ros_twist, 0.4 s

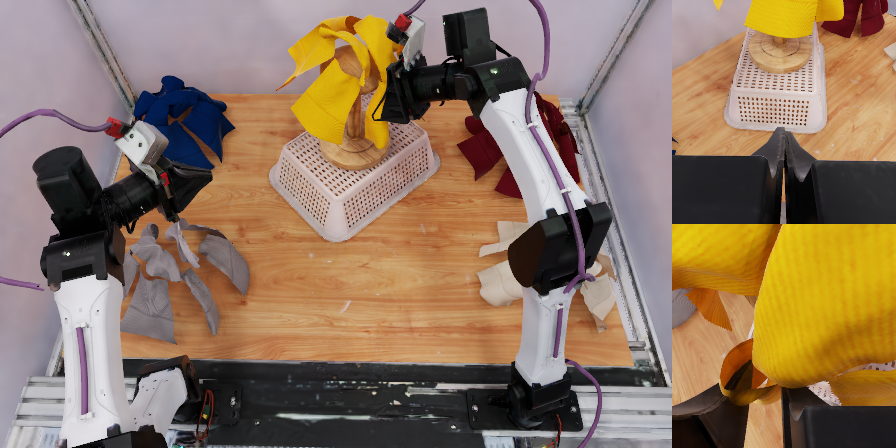R 454 -42 296, 34 82 -47, 85 -47 -21, 21. L 279 238 335, 70 -70 -14, -70 -71 0, 0. Camera -170 13 951, 51 3 -86, 2 -100 -2

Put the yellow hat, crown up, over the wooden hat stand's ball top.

right_twist: {linear: {x: 0.001, y: 0.002, z: -0.009}, angular: {x: -0.02, y: 0.04, z: -0.01}}
right_gripper: {position: 0.000}
left_twist: {linear: {x: 0.000, y: 0.000, z: 0.000}, angular: {x: 0.00, y: 0.00, z: 0.00}}
left_gripper: {position: 0.000}
